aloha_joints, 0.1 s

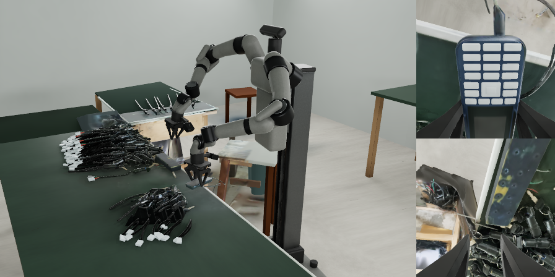R joints -60 57 -79 -118 -27 36 -66, 400 -190 128, 12 -15 -98, 92 38 6, 30. L joints -34 52 -52 -103 -46 -25 -72, 403 161 46, -1 2 -100, -43 90 2, 48. Camera 931 1691 829, -33 -88 -34, -94 35 0
[-0.591, 0.900, -0.904, -1.806, -0.797, -0.429, -1.264, 0.53, -1.039, 0.999, -1.384, -2.057, -0.469, 0.621, -1.149, 0.34]

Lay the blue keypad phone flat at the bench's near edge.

[-0.589, 0.960, -0.885, -1.786, -0.808, -0.528, -1.185, 0.47, -1.043, 0.929, -1.383, -1.944, -0.559, 0.489, -1.165, 0.33]
